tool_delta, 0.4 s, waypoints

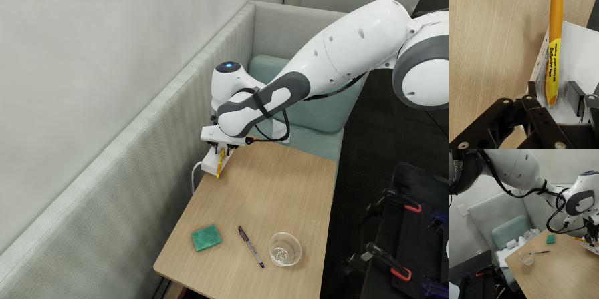R 26 698 599, 0 100 -1, -99 0 15, 39. Camera 796, 4 75 66, 100 -5 0

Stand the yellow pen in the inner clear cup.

R499500501500499499501
